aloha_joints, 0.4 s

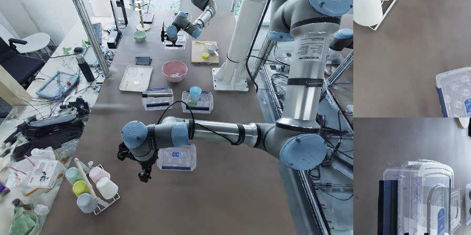R joints 34 -57 96 -130 90 57, 456 -393 95, -2 -72 -70, -2 -70 72, 21. L joints -94 -93 -91 -77 -137 22, 486 843 251, -6 -3 -100, -23 -97 5, 88. Camera 368 1123 1015, 3 -59 -81, -100 -4 0
[-1.648, -1.620, -1.594, -1.352, -2.398, 0.392, 1.00, 0.598, -0.999, 1.671, -2.275, 1.574, 0.997, 0.24]

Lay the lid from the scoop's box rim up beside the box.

[-1.648, -1.620, -1.594, -1.352, -2.398, 0.392, 1.00, 0.623, -1.005, 1.742, -2.340, 1.573, 0.973, 0.00]
